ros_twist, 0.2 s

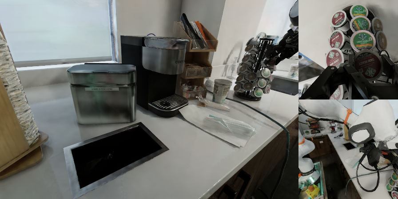R 512 -453 229, 39 -27 -88, 56 83 0, 50. Camera 267 487 351, 73 -54 -43, -58 -81 4

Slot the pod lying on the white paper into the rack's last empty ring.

twist: {linear: {x: -0.011, y: -0.009, z: 0.007}, angular: {x: 0.00, y: 0.00, z: 0.00}}
gripper: {position: 0.010}
